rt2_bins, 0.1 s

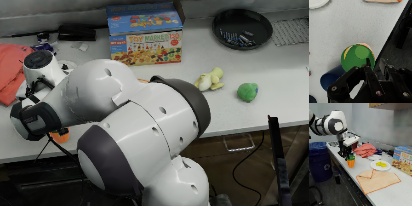R 483 162 92, 14 2 -99, -98 -16 -14, 26. Camera -252 119 1015, 60 -23 -76, -35 -94 0

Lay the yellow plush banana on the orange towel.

0 128 128 130 128 128 128 177
